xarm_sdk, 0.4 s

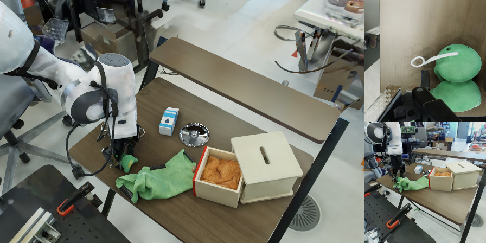R 484 154 17, -13 -4 -99, 96 24 -14, 58. Camera 224 -341 805, 47 46 -76, 70 -72 0
arm.set_servo_cartesian([483.8, 154.4, 17.0, -172.1, 0.4, 104.0])
arm.set_gripper_position(552)

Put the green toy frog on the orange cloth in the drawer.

arm.set_servo_cartesian([482.5, 154.1, 18.7, -171.9, 0.0, 104.0])
arm.set_gripper_position(1)
